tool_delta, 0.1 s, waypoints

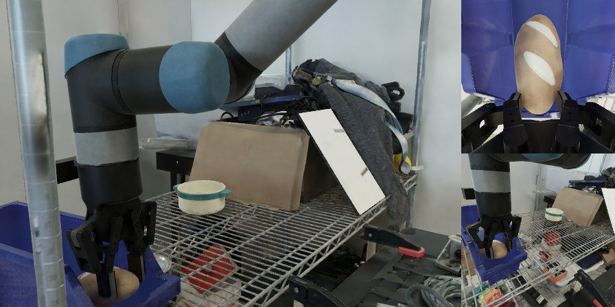R -140 269 507, 7 100 -4, 49 0 87, 42. Camera 368, 0 20 98, 100 0 0

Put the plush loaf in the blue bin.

R500500503499499500461
